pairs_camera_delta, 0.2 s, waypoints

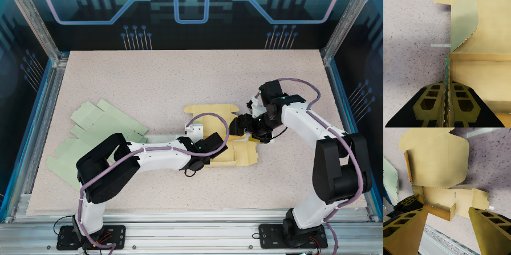R 168 28 986, -47 36 81, 88 25 41, 70. L 5 80 1019, -3 -8 100, 100 -1 3, 6. Camera 951, 0 -50 -86

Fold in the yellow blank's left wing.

R: position x=+14 y=-23 z=+7 rotation rx=-2.2 ry=-6.6 rz=-0.2 grip=-7 | L: grip=-2
